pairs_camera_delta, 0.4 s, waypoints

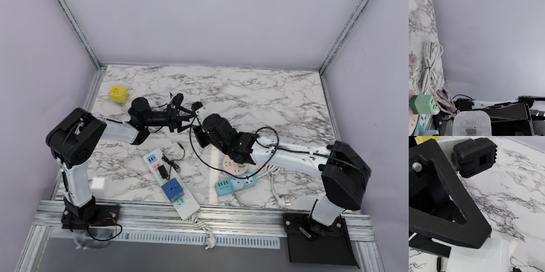R -19 -42 810, -49 -38 78, 81 -53 26, 44. L -42 -64 824, 100 0 -4, -4 -46 -89, 54. Camera 872, -1 -47 -88

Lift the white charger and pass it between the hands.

R: rotation rx=+0.1 ry=+0.0 rz=+0.1 grip=-44 | L: position x=+1 y=+2 z=+1 rotation rx=-0.7 ry=-0.2 rz=+0.6 grip=+1
